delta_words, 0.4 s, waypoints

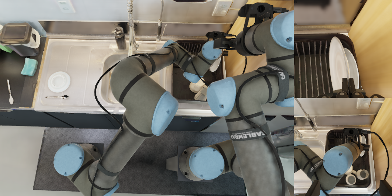R 284 606 385, 0 89 46, 100 1 -3, 88. L 366 968 574, 37 81 45, 93 -29 -24, 4. Camera 1204, -1 95 31, 100 1 0

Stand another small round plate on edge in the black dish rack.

L right 5 down 21 away 1 tipaway 1 ccw 1 tipleft 1 close 4
